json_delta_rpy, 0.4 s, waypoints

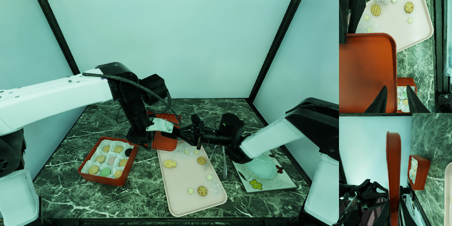R 280 -32 166, 18 98 -1, -1 -1 -100, 14. L 208 73 194, -1 -17 -98, -98 17 -2, 36. Camera -87 1 580, 76 1 -65, 0 -100 -1

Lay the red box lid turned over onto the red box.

{"right": {"position": {"x": 0.0, "y": 0.0, "z": 1.0}, "rotation": {"roll": -2.8, "pitch": -13.1, "yaw": 0.3}, "grip": 0.00}, "left": {"position": {"x": -6.7, "y": 103.4, "z": 14.5}, "rotation": {"roll": -4.8, "pitch": -0.1, "yaw": 30.8}}}
